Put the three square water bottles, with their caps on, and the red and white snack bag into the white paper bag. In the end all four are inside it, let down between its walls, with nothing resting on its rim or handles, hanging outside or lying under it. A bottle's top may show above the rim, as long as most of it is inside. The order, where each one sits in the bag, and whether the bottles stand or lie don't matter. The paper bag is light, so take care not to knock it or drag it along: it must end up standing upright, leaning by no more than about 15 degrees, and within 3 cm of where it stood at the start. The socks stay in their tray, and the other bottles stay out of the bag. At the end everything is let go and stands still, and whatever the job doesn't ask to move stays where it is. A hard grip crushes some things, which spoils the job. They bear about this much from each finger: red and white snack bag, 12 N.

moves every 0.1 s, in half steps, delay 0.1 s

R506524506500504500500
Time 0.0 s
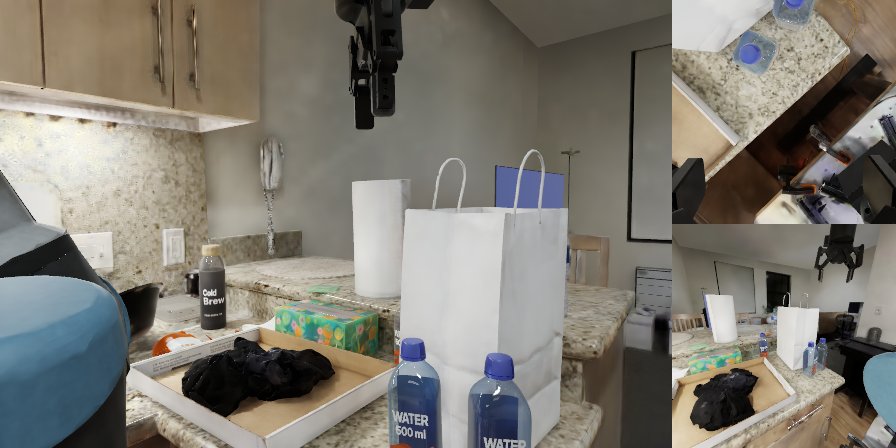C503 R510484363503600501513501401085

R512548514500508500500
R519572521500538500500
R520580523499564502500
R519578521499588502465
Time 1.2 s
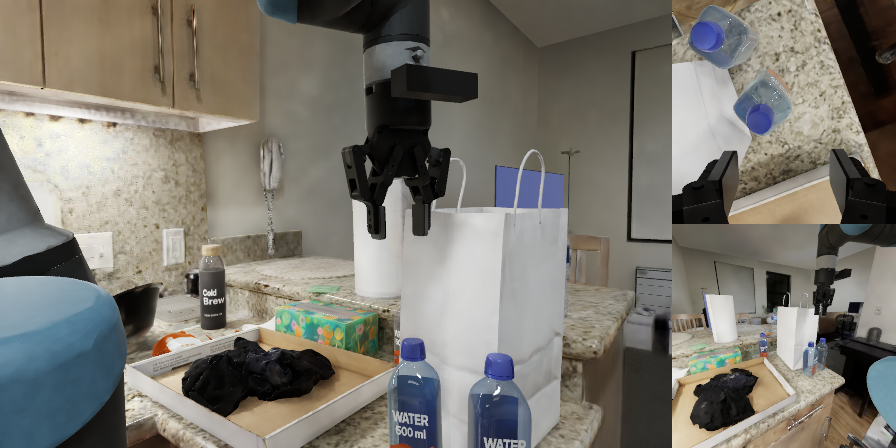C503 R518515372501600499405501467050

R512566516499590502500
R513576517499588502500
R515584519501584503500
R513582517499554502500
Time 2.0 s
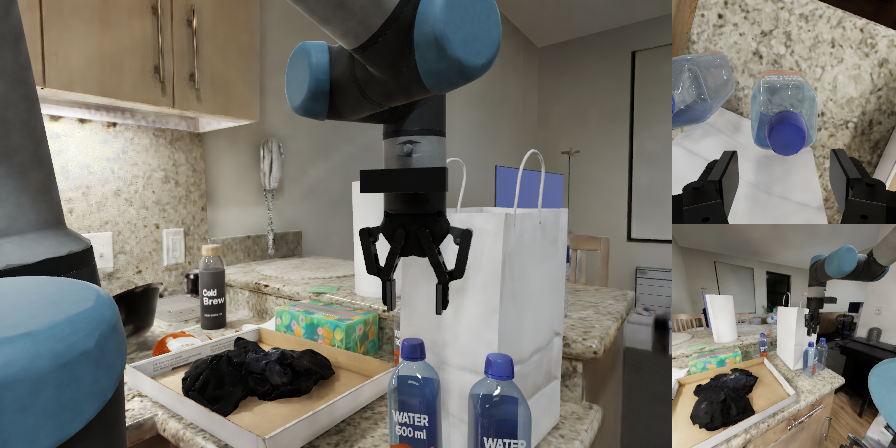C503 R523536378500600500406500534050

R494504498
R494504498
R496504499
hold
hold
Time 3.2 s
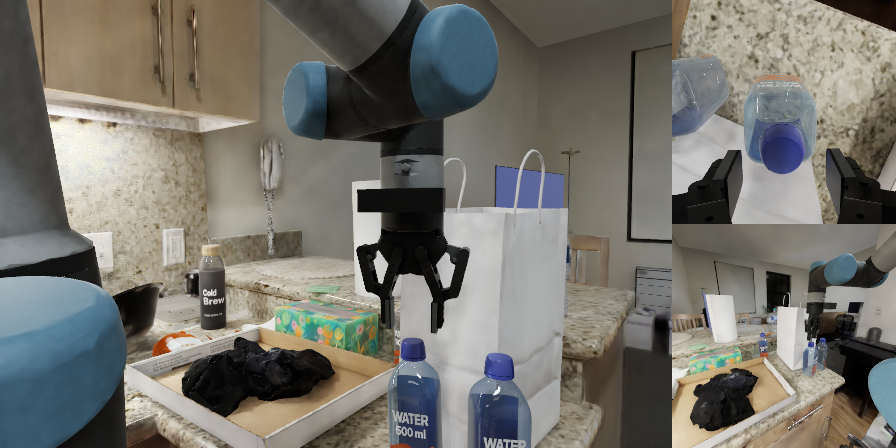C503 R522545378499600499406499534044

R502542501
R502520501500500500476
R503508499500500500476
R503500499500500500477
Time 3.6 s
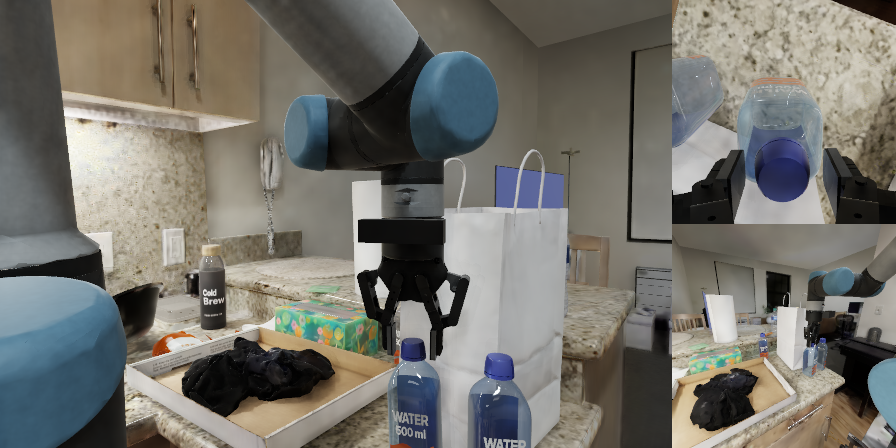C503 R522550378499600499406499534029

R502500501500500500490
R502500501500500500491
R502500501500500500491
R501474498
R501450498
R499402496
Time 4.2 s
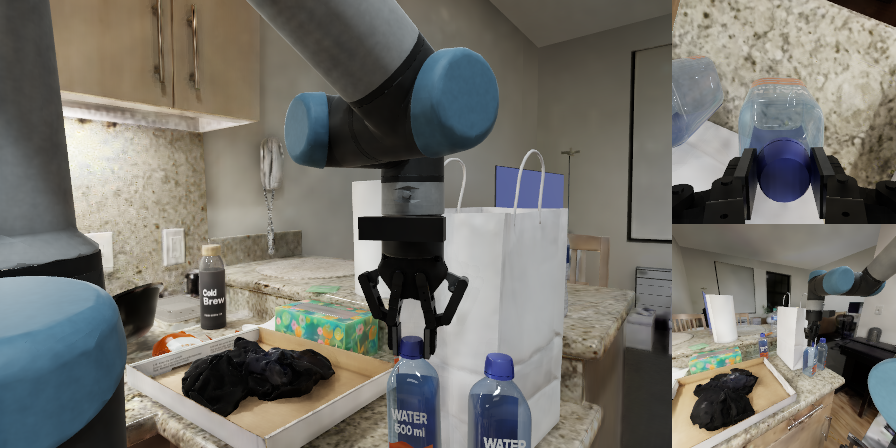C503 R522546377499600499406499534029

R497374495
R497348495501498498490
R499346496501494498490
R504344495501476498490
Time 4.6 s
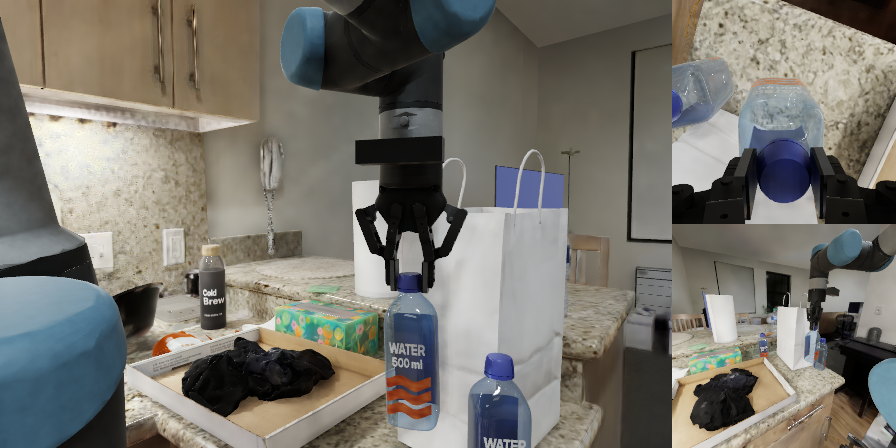C503 R521518377499600499405499531029

R504344495500460500490
R508344496500442500490
R512344495500436500490
R518344497503428499490
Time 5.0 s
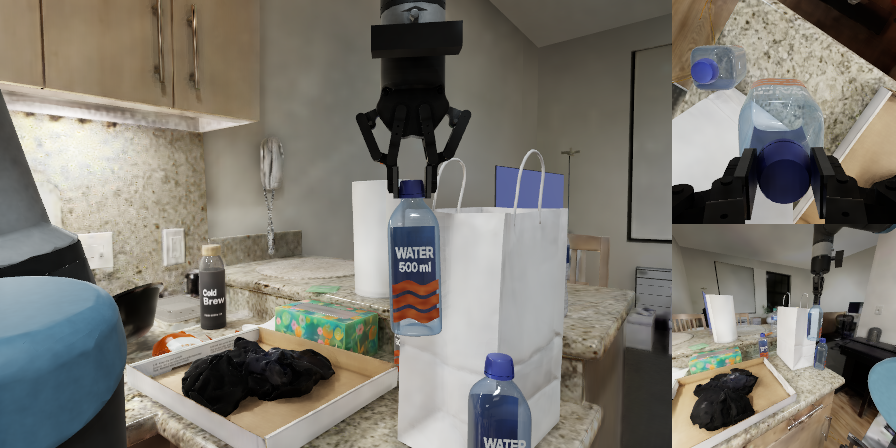C503 R523490376499600499400499496029

R520346498503426499490
R529354509501428498490
R538362519500432500490
R555390550500440500490
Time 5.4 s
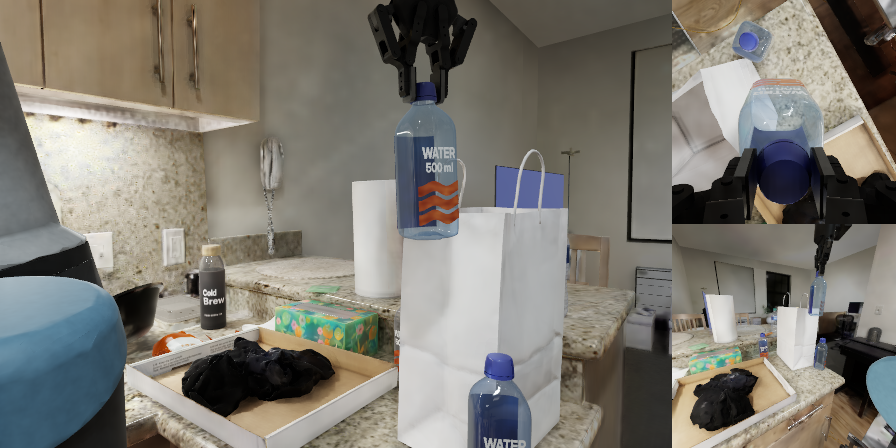C503 R528467377500600499410499457029

R566416574500444500490
R575462600500458500490
R577490607500468500490
R560512589500484500490
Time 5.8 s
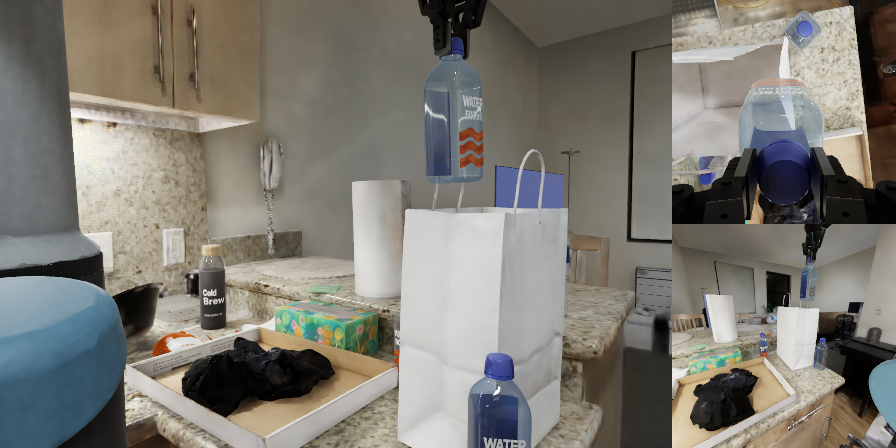C503 R542457395500600499427499432029

R544512565500492500490
R519508531
R508504513
R499500502
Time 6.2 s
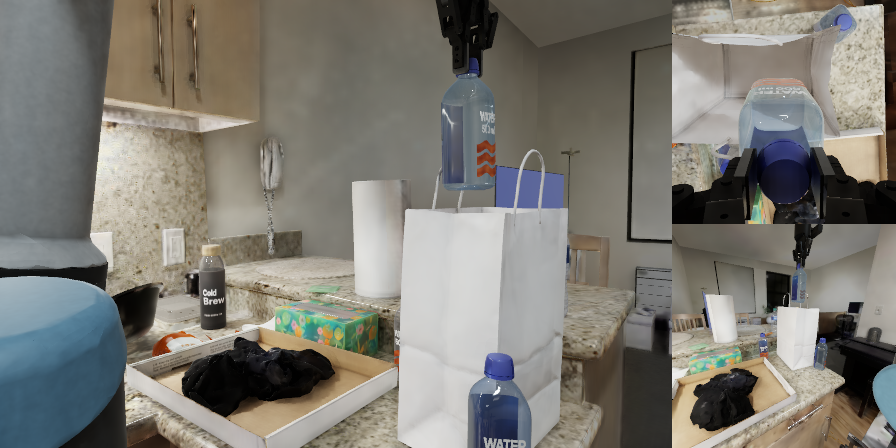C503 R546458401499600499428499430029

hold
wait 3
R501520504497500501490
R502544507495500503490
R507588511492500506490
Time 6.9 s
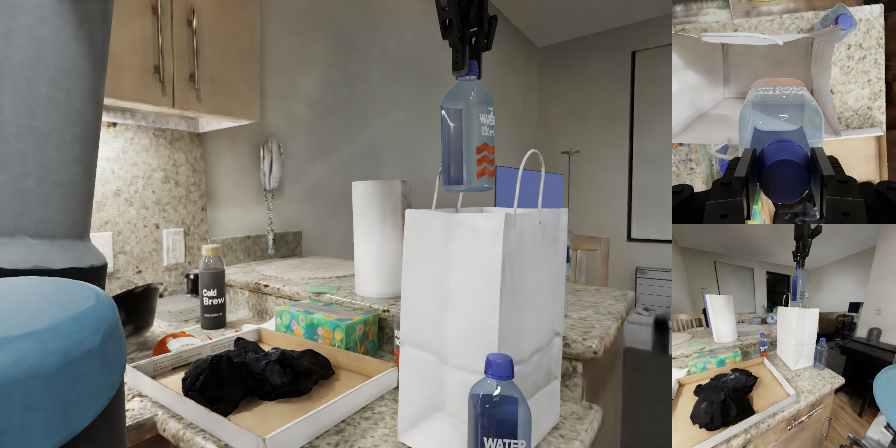C503 R546461402499600498428498430029

R510614514491500510490
R513636517490500511490
R513640519487498513490
R512644516487498513490
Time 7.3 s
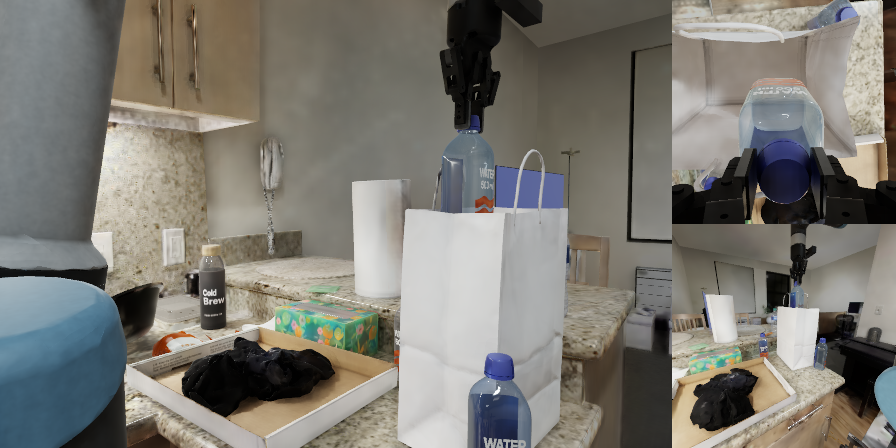C503 R549487405492599491429488430029

R510644516487498513490
R504636508491500510490
R497628503492500506490
R490622492
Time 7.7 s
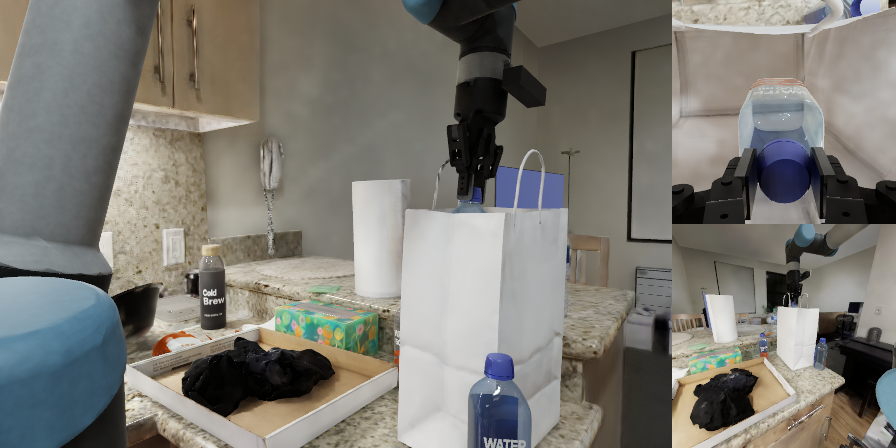C503 R549508406487598486430480431029

R487620489
R484618484
R485616482
R485608482
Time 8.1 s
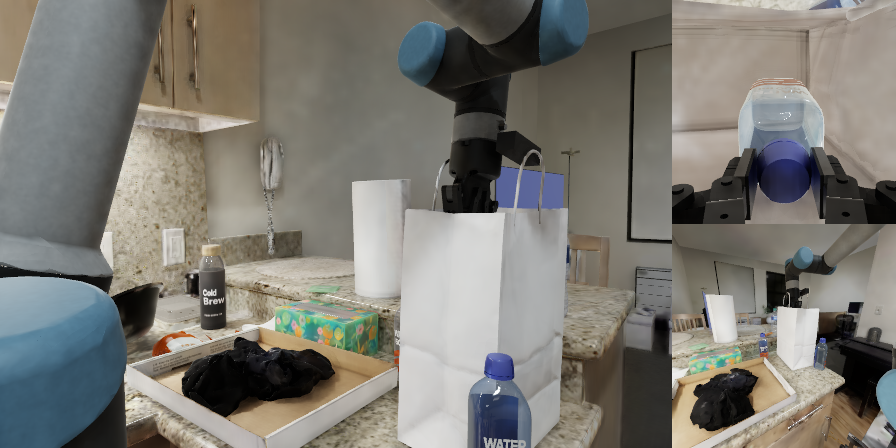C503 R546529404486598485431480431029

R488600484
R492576487
R495556488
R497538491
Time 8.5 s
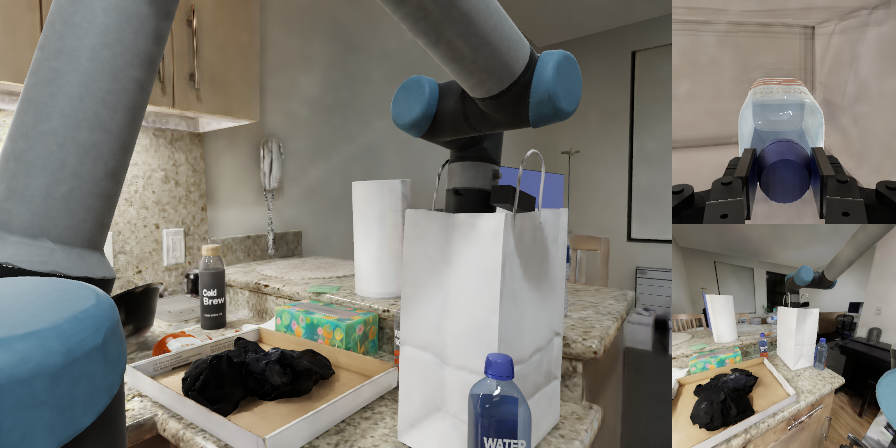C503 R544544402486598485431480431029

R497536491
R498524493499500502540
R500514494499500502540
R501504496499500502540
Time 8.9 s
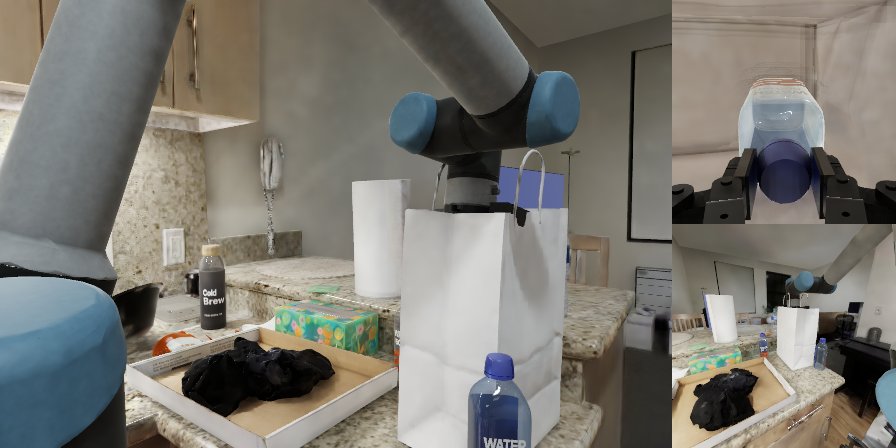C503 R544547402486598485431480431039

R501504496500500500531
R501504496500500500519
R501504496500500500508
hold
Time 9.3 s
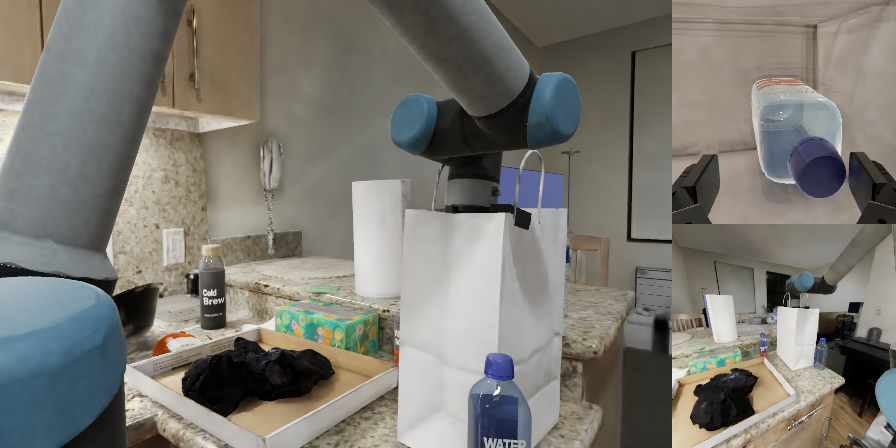C503 R544548402486598485431480431070

hold
hold
R504480501
R507458504
R513420511
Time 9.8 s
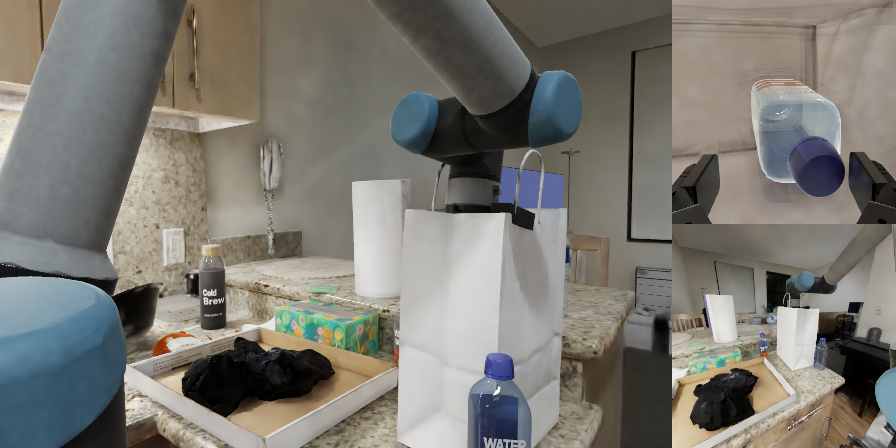C503 R545543402486598485431479431070

R517396514
R519370519
R519358521
R520350523
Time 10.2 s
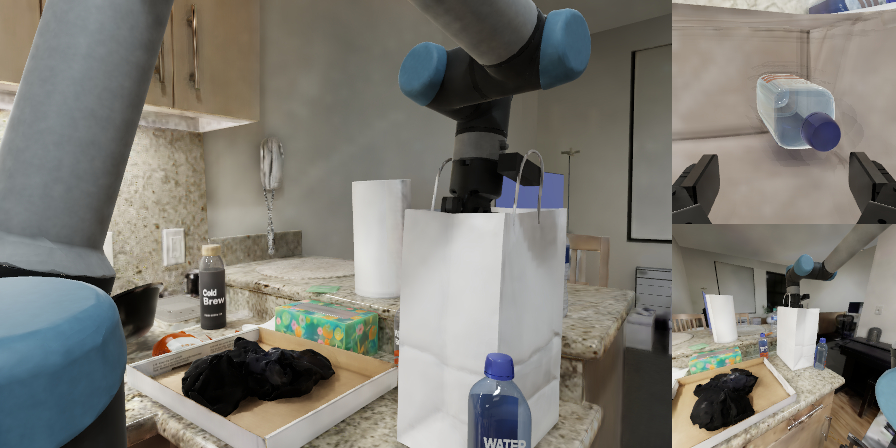C503 R548524404485598485431479431070

R520350523
R515352532501502498500
R510356541503504497500
R500382557504508495500
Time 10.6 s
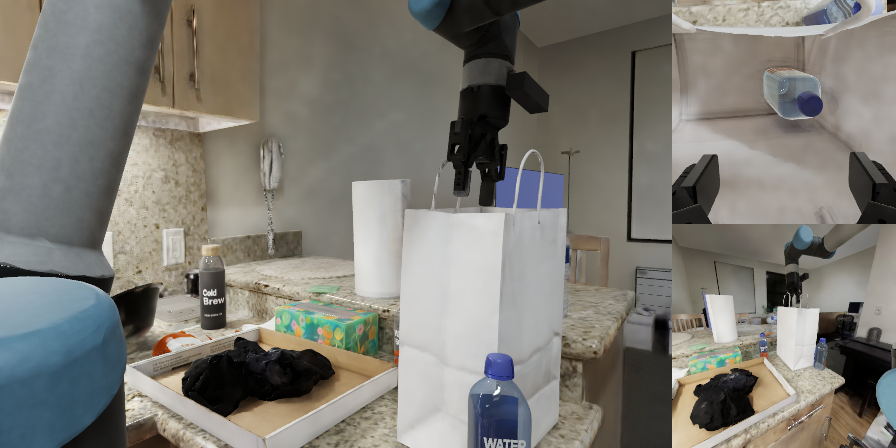C503 R551497410486598485430480432070

R494408565506508494500
R479458586504510493480
R469488597506510494480
R456538610507514492481
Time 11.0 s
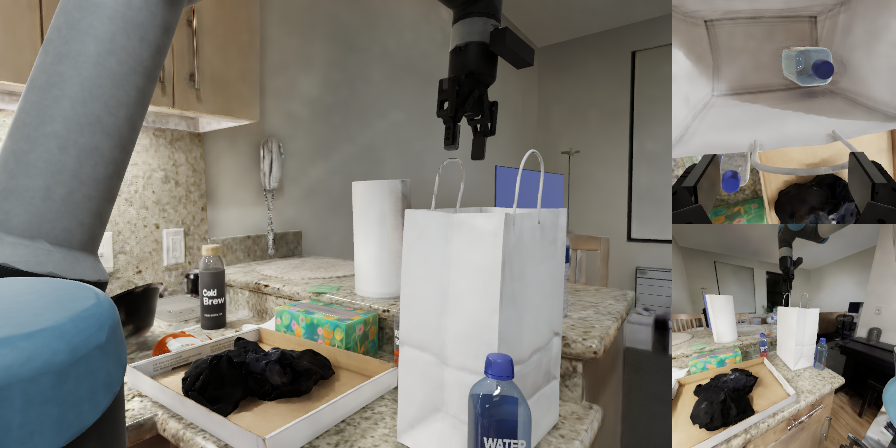C503 R549487423490599489425485436055

R452564610509514490495
R452596602508516490500
R455608593508514490500
R464626572507514492500
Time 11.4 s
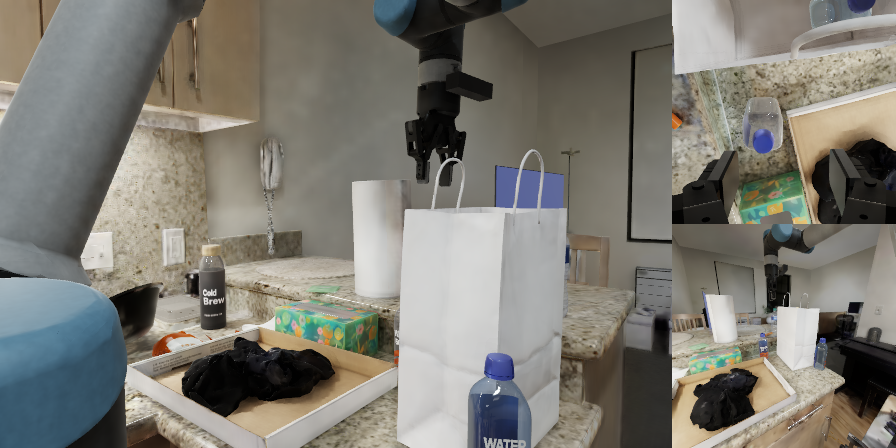C503 R541504443496600496418494443050

R470632560507512492500
R479636537504510495500
R483634528504506495500
R489604513
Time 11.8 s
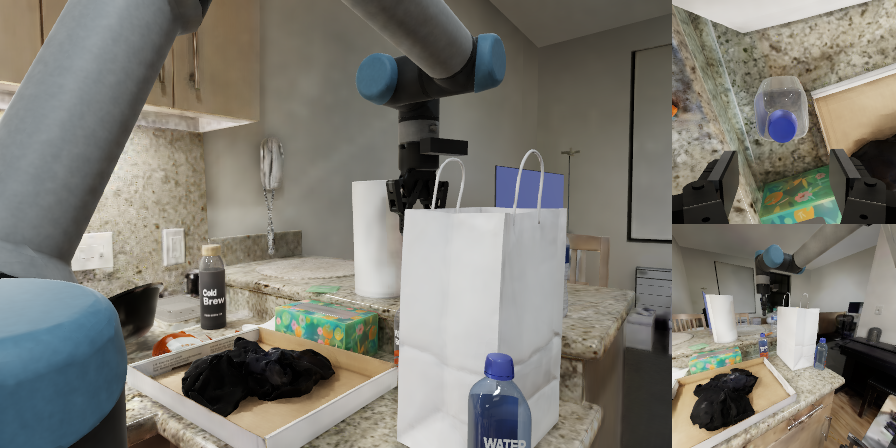C503 R538526450499600499415499448050

R493576508
R497536503
R495518503
R495502503
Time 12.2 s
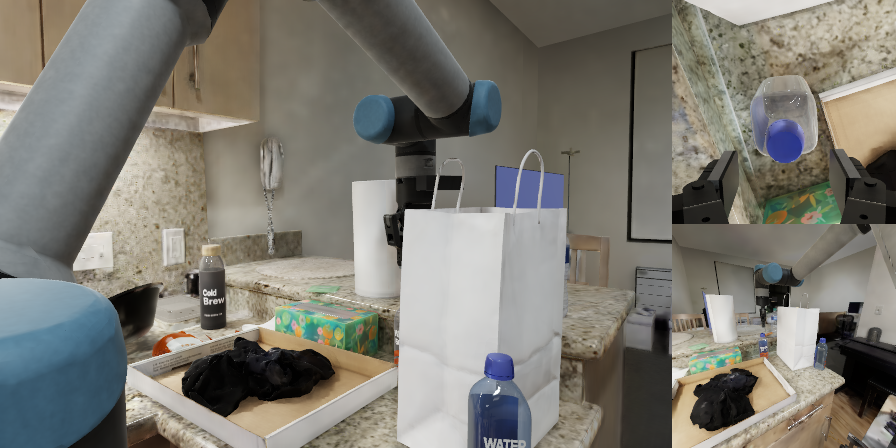C503 R537535451500600499415500448050

R495502503
hold
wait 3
R499518502500498500500
R499536504500494500500
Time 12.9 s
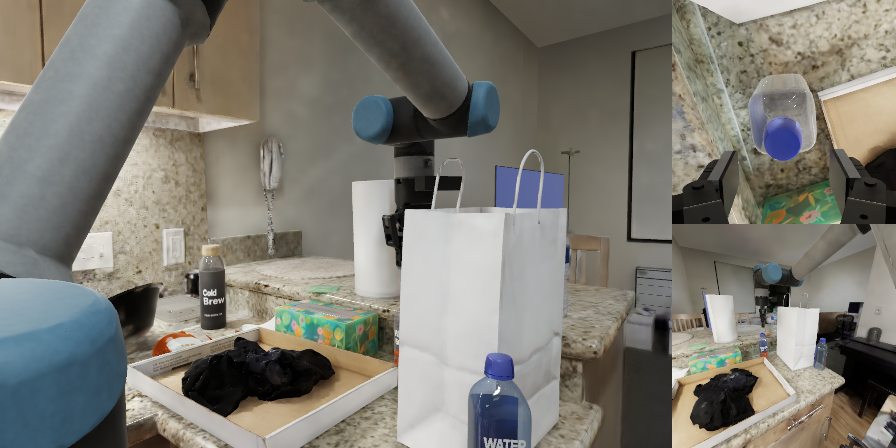C503 R537537451500600499415500447050

R499558504500492500494
R497568503500492500494
R497560501500496500494
R500546500
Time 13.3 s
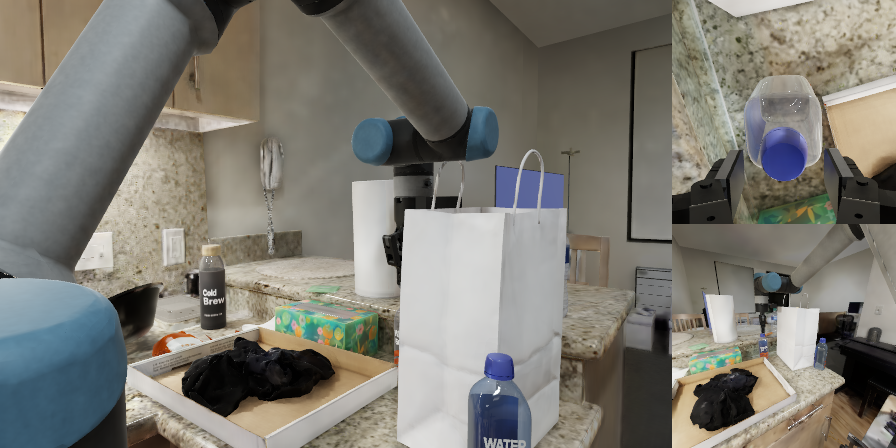C503 R536547452500600499417500444044

R500522500500498500476
R500510500500498500476
R500500500500500500477
R501500498500500500491
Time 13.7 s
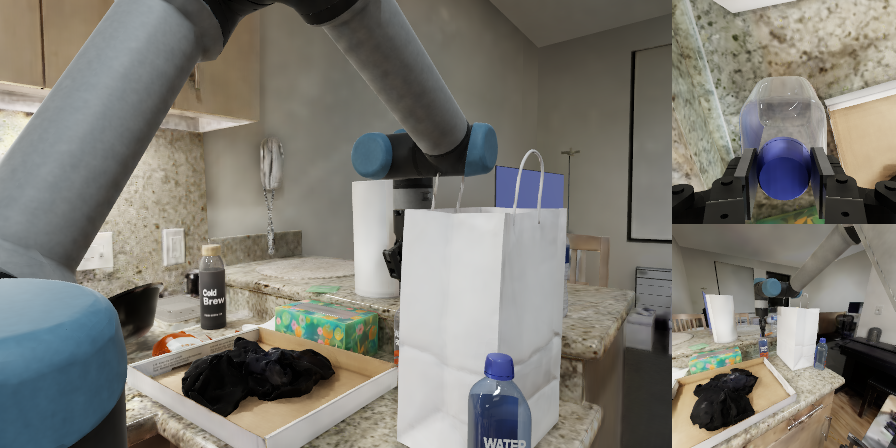C503 R536550452500600499417500444029

R501500498499500502491
R501498498499500502491
R502498501
R502500501
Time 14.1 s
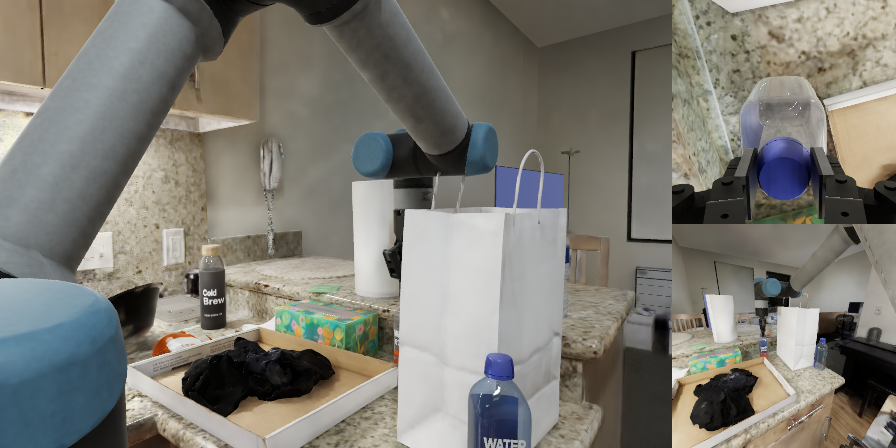C503 R536550452499600499417499444029

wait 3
R501476498
R500452500
R500404500
R501374503
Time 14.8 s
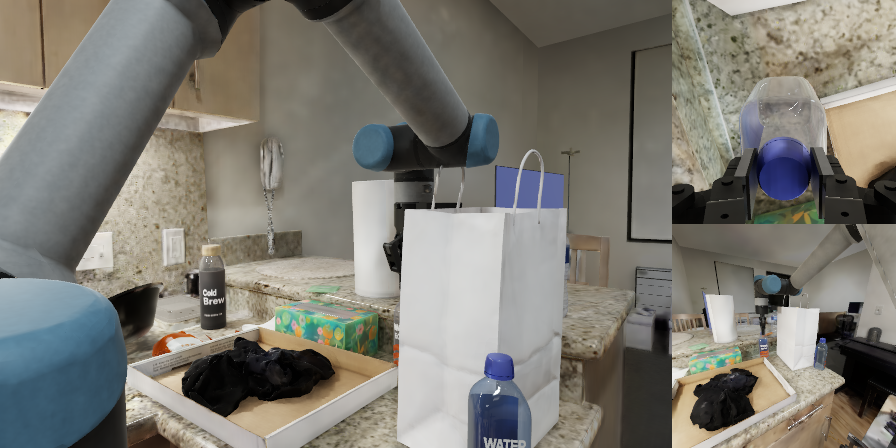C503 R536540451499600498417498444029

R501346503
R501344503
R500340500501498498490
R500340500501496498490
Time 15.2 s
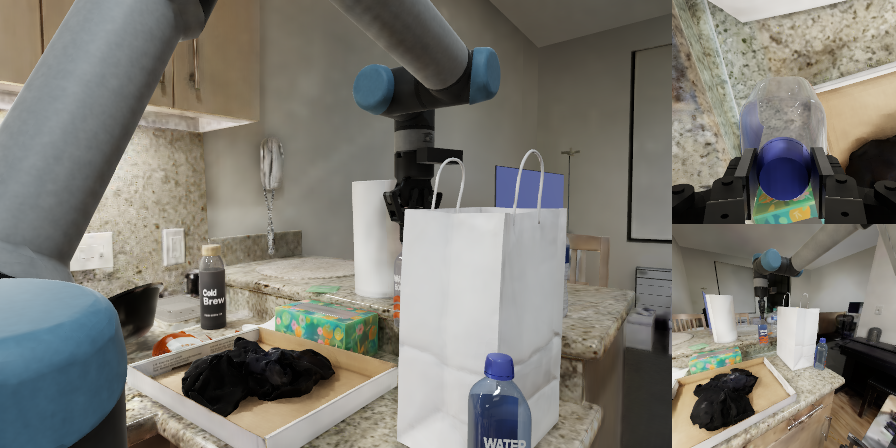C503 R536516451499600498417498444029

R500340500503492499490
R499340502503490499490
R500340500503490499490
R500342500501490498490
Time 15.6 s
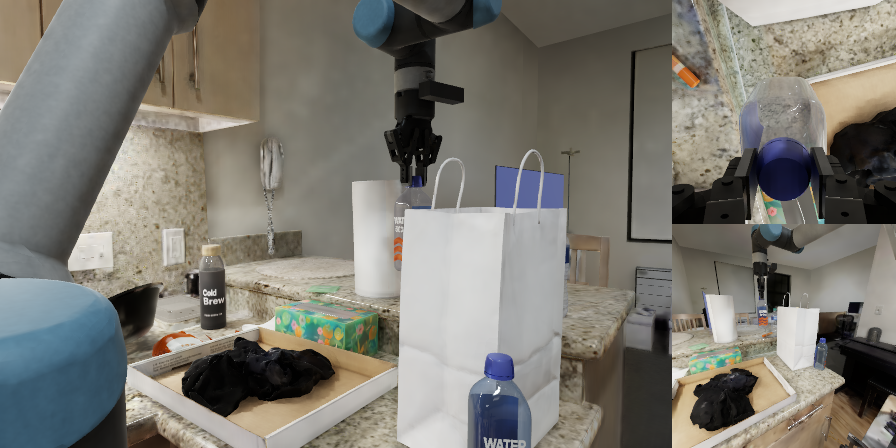C503 R537484451499600498421498439029

R512360489501490498490
R528376480501490498490
R562410451501490498490
R589432432500488500490
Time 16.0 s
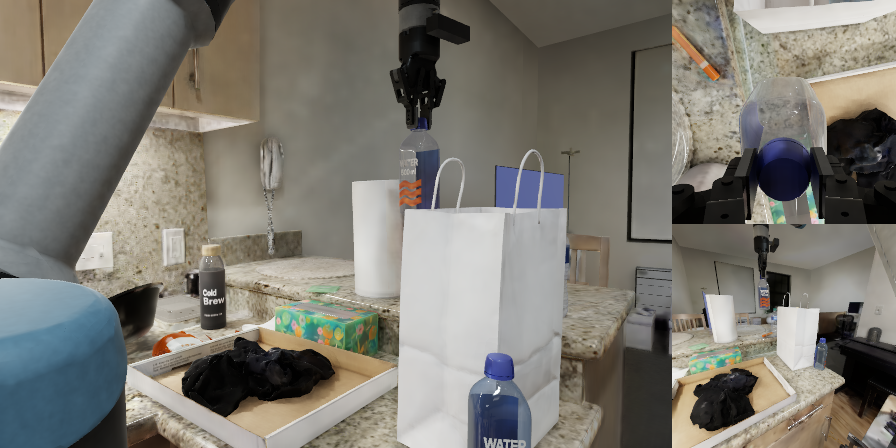C503 R541465448500600499424499435029

R609454416500490500490
R614458415500490500490
R595472420500492500490
R577478424500494500490
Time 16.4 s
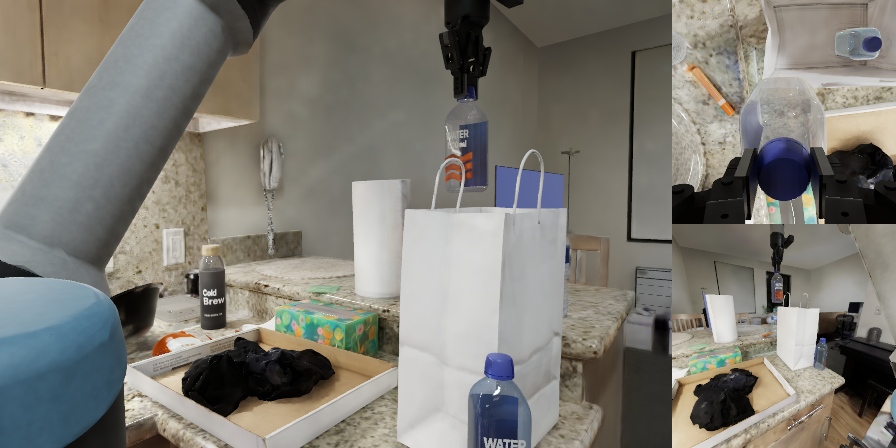C503 R561457432500600499428499430029

R531492424
R497498417
R468504431
R462502448
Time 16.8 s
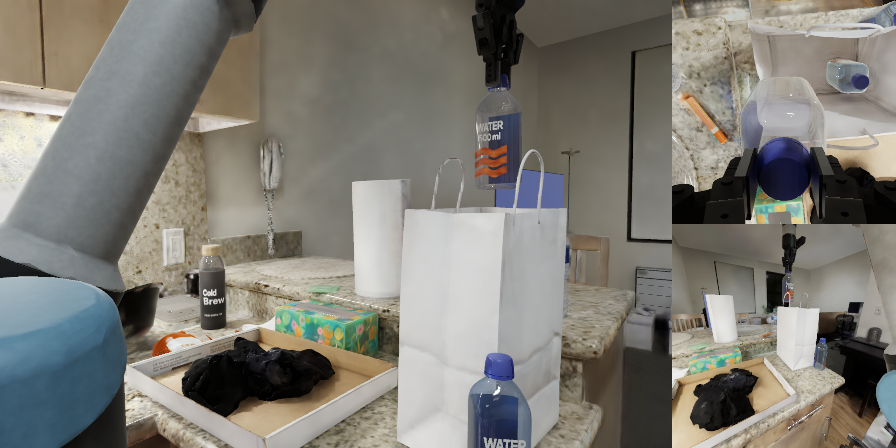C503 R564458419499600498429498430029

R473500474
R487494487
R499492497
R499492497
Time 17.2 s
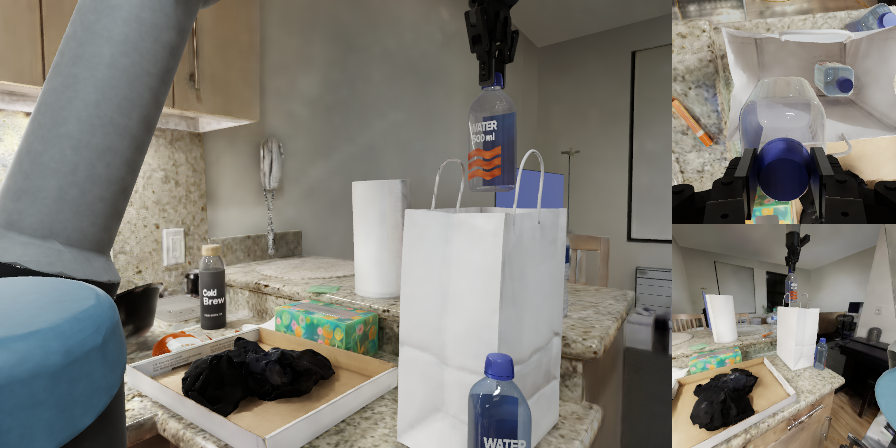C503 R560459416499600498429498430029

R499494497
R501494498
R500496500
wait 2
R497520497503498497490
R493542496
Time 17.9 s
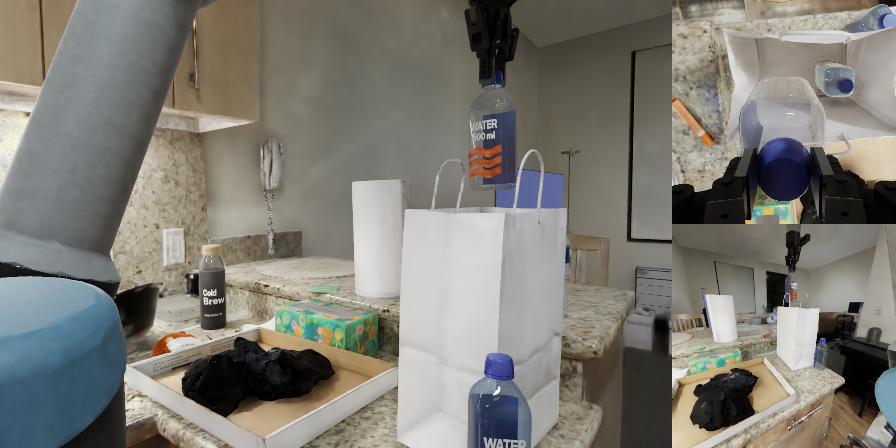C503 R560459415500600499429499430029

R486584491506498494490
R484610491509500492490
R479634487509500490490
R481634488509500490490
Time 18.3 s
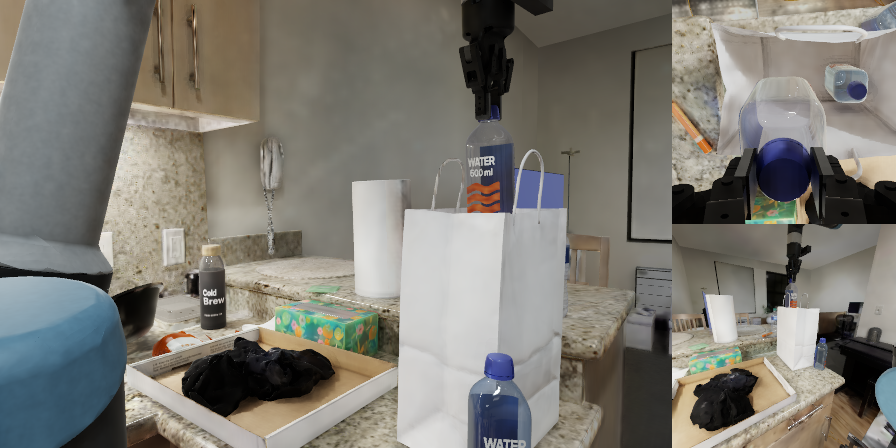C503 R557481413506600504430507429029

R481638488509500490490
R483638488512500489490
R487632494509500492490
R494624498506500496490
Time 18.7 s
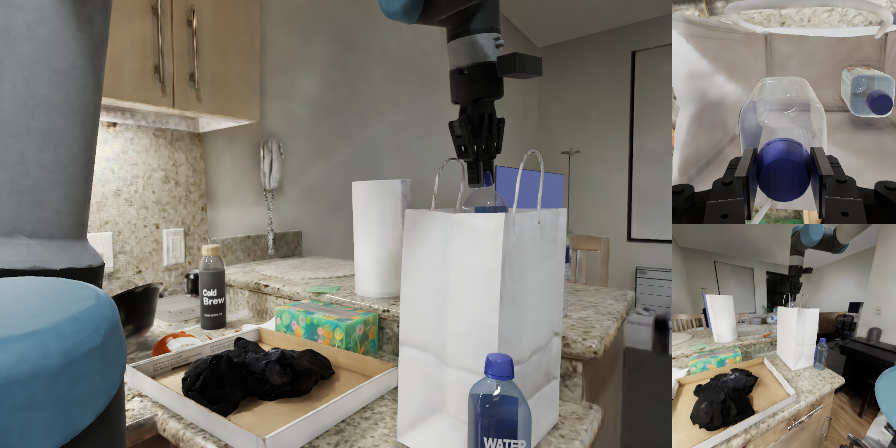C503 R555503411511599510430515430029

R503618505
R508620509
R510620514
R510622514
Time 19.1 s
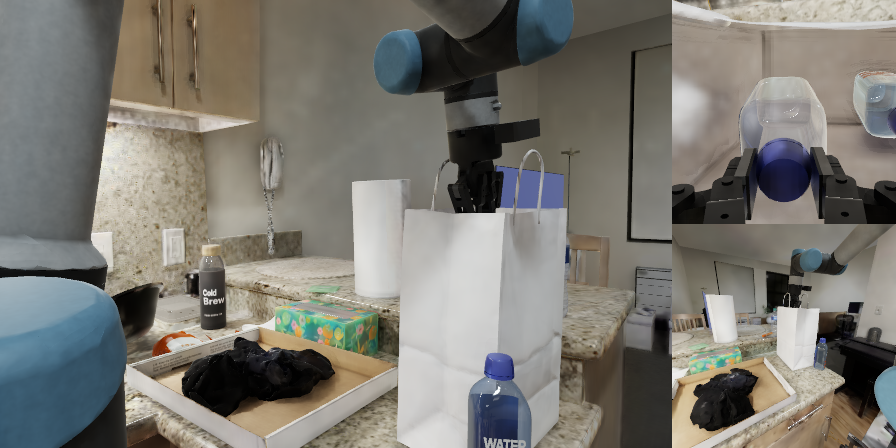C503 R556523413512599511430517430029

R510614514
R508606513
R505580512
R499560508
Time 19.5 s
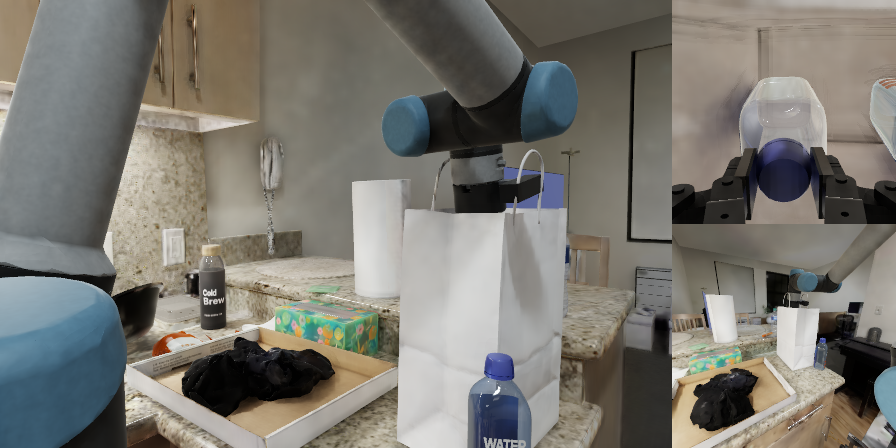C503 R559541415512599511430517430029

R498544506
R499542504
R497530503499500502540
R495516503499500502540
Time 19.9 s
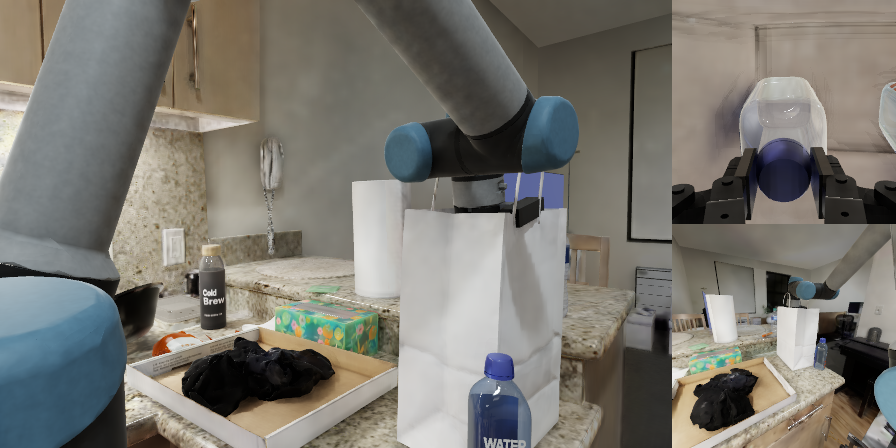C503 R559547415512599511430517430029

R495508503499500502540
R496508501499498502531
R496508501499498502520
R496508501499500502508
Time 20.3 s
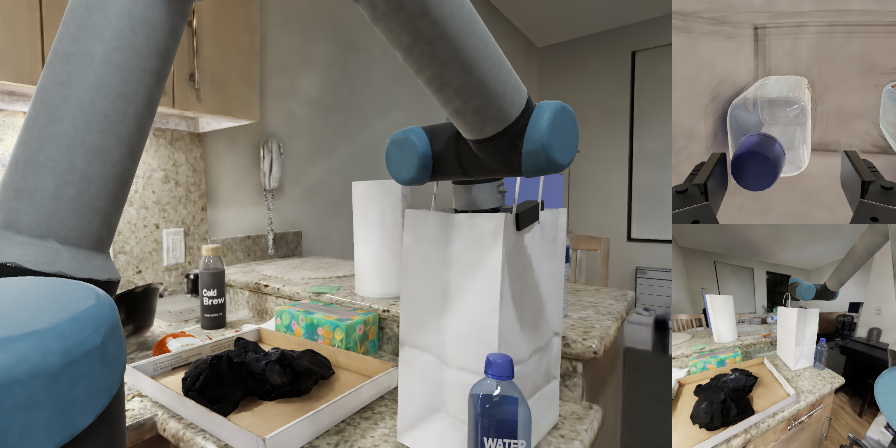C503 R559547416512599511431516430070

R497506501
R497504501
hold
hold
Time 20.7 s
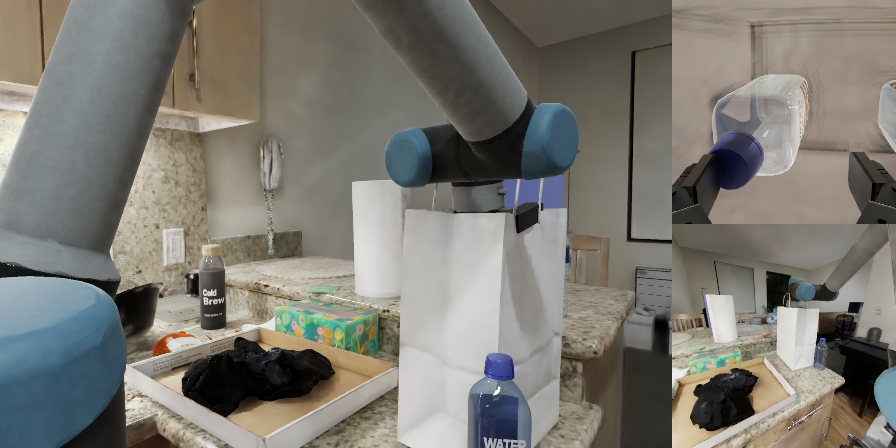C503 R559548416512599511430516430070

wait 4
R497478497
R494454494
R490412491
R489386488
R488358484
